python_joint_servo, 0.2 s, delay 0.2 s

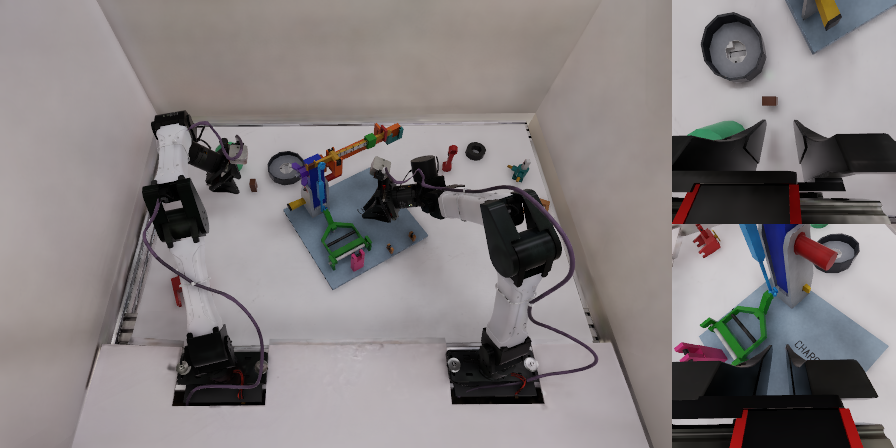R joints 19 112 64 7 -54 -28, 381 -34 70, 14 91 -39, 97 -20 -13, 20. L joints 13 149 142 -92 44 105, 482 319 63, 4 -70 -72, -100 -3 -3, 47. Camera -169 41 950, 50 1 -87, -1 -100 -1
right.servo_j([0.339, 1.963, 1.123, 0.118, -0.938, -0.491])
right.gripper.move(0.020)
left.servo_j([0.222, 2.601, 2.479, -1.601, 0.764, 1.840])
left.gripper.move(0.047)

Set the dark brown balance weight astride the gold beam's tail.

left.servo_j([0.220, 2.603, 2.483, -1.603, 0.773, 1.837])
left.gripper.move(0.048)
